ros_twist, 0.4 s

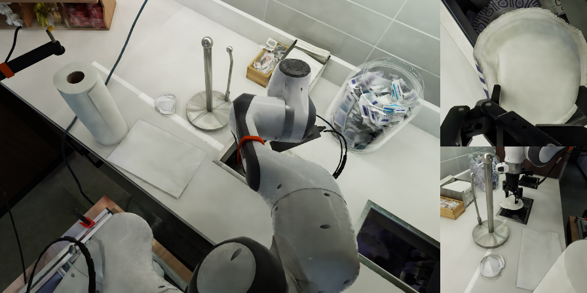R 542 -41 54, -6 0 -100, -88 48 5, 83. Camera 122 -180 853, 36 28 -89, 63 -78 1

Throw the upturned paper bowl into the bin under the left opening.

twist: {linear: {x: -0.049, y: -0.045, z: -0.037}, angular: {x: 0.01, y: -0.01, z: 0.51}}
gripper: {position: 0.082}
